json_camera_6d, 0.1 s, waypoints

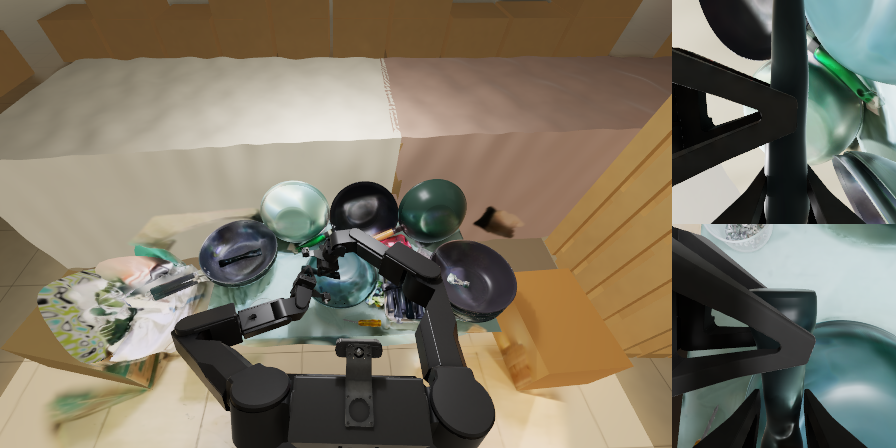R -61 177 1146, -42 67 62, -12 -71 69, 29. L -106 171 1135, 12 -64 76, -41 67 62, 20. Camera 1171, -1 -64 -77
{"right": {"position": [-0.061, 0.177, 1.146], "rotation": [-0.901, -0.213, -0.379, -0.122, -0.713, 0.690], "gripper": 0.029}, "left": {"position": [-0.106, 0.171, 1.135], "rotation": [0.904, 0.386, 0.185, -0.412, 0.667, 0.621], "gripper": 0.020}}

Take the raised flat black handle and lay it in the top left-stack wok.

{"right": {"position": [-0.061, 0.177, 1.145], "rotation": [-0.901, -0.209, -0.379, -0.124, -0.715, 0.688], "gripper": 0.000}, "left": {"position": [-0.107, 0.172, 1.134], "rotation": [0.905, 0.381, 0.189, -0.411, 0.668, 0.620], "gripper": 0.000}}
